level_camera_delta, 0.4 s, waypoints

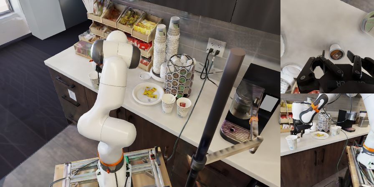R -197 981 1242, 6 98 16, -95 1 31, 75. Camera 1022, 0 67 74, 100 0 0

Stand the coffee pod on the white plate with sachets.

R500501501500500500499
